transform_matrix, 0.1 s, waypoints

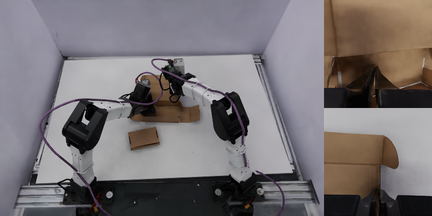R 470 -82 76, 66 -10 -75, -4 -99 10, 1. L 396 42 20, 56 -35 -76, -4 -92 39, 0. Camera -176 -4 969, 52 0 -85, -2 -100 -1
right matrix: 0.752 -0.042 0.657 0.470 0.036 -0.994 -0.105 -0.082 0.658 0.103 -0.746 0.076; gripper: 0.001
left matrix: 0.830 -0.038 0.556 0.396 0.190 -0.919 -0.346 0.042 0.524 0.393 -0.755 0.020; gripper: 0.000

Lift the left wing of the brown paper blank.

right matrix: 0.745 -0.075 0.663 0.466 0.016 -0.991 -0.130 -0.082 0.667 0.107 -0.737 0.077; gripper: 0.000
left matrix: 0.832 -0.043 0.553 0.396 0.181 -0.921 -0.344 0.041 0.524 0.386 -0.759 0.020
